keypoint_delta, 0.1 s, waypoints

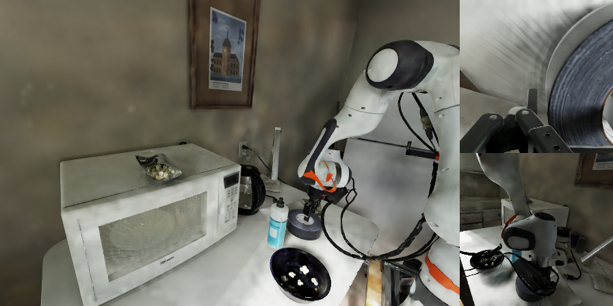R 403 538 766, -5 100 6, -72 0 -69, 58. Camera 573, 2 30 95, 100 -5 0

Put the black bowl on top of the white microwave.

R501502496506501504494500492
